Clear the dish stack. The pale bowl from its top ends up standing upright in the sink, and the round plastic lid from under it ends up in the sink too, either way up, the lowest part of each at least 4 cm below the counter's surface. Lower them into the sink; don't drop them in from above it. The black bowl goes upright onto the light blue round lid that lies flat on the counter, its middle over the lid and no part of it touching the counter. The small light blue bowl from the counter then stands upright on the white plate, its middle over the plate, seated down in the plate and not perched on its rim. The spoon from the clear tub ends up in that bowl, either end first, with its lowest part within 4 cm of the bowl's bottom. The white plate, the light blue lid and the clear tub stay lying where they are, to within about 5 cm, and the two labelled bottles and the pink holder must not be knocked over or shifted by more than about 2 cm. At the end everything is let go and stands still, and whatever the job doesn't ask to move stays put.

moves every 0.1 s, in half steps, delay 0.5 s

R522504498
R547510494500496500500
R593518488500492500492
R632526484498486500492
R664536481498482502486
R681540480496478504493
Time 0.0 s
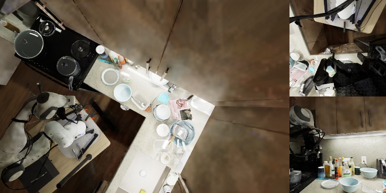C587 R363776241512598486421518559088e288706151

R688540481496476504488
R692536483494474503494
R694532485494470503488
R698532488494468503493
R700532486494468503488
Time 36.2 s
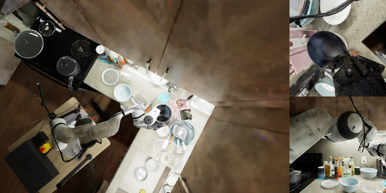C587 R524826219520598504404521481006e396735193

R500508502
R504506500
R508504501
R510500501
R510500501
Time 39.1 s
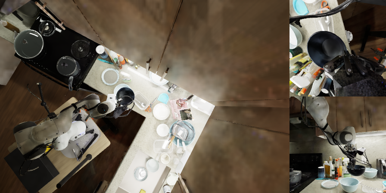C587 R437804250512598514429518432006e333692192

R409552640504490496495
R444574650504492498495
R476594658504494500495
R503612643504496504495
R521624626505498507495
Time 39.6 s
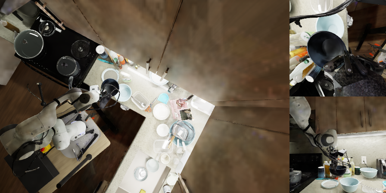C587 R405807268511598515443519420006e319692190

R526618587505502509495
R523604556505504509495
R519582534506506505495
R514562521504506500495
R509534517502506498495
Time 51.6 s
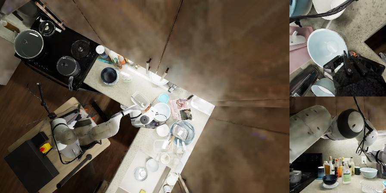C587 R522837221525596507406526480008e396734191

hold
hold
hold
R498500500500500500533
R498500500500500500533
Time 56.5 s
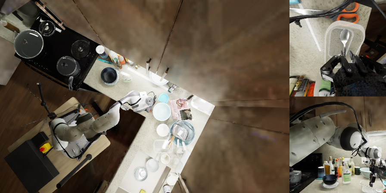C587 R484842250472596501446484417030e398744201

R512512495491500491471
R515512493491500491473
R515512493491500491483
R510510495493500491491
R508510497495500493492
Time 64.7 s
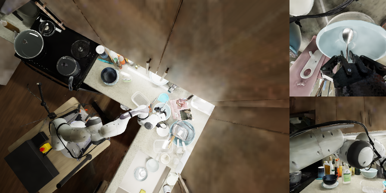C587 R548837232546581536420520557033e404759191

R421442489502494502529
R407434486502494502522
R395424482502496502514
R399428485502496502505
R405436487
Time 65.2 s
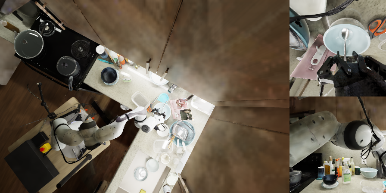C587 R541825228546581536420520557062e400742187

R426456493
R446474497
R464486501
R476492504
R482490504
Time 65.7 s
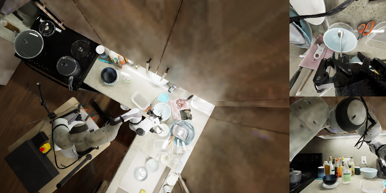C587 R532816226546581537420520557088e393728184

R486488505
R488486503
R490488501
R494492501
hold
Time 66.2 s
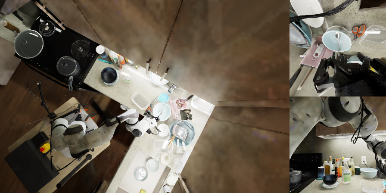C587 R525812224544582536419519556088e388721183

hold
R502504500
R504502500
R504502500
R504502500
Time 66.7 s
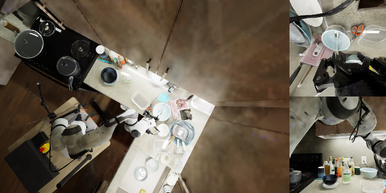C587 R523810225545581537419519555088e386719183

R504502500
R504502500
R504502500
R504502500
R504502500
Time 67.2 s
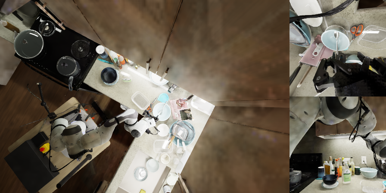C587 R522810225544581537419519555088e386719183

R504502500
R504502500
R504502500
R504500500
R504500500
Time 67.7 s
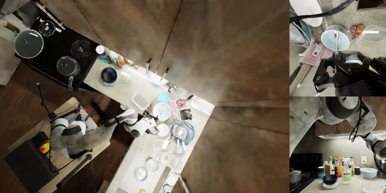C587 R522810225544581537419519555088e386719183

R504500500
R504498500
R504498500
R504498500
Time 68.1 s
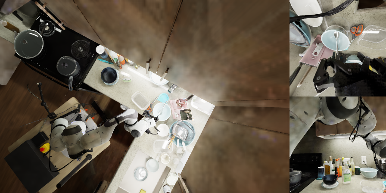C587 R522810225544581537419519555088e386719183

done
